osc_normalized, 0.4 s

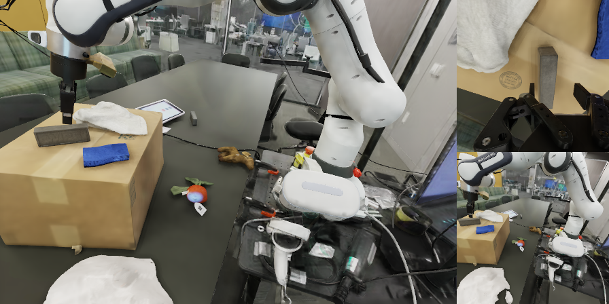R 745 202 345, 15 13 -98, -70 71 -1, 60. Camera 192 656 651, 16 -84 -52, -95 -27 15

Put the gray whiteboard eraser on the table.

[0.007, -0.004, -0.010, 0.007, -0.002, -0.006, -0.43]
